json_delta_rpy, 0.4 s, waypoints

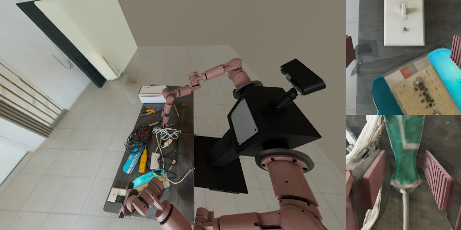R 547 -110 28, 23 12 -96, 45 -89 0, 35. L 655 420 123, 50 0 -87, 0 -100 0, 80. Camera 390 376 865, 7 -60 -80, -99 -12 0

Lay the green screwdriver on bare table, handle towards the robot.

{"right": {"position": {"x": -0.2, "y": 0.0, "z": -0.9}, "grip": 0.40}, "left": {"position": {"x": -1.2, "y": -0.3, "z": 3.3}, "rotation": {"roll": -0.1, "pitch": -0.2, "yaw": -0.1}, "grip": 1.00}}
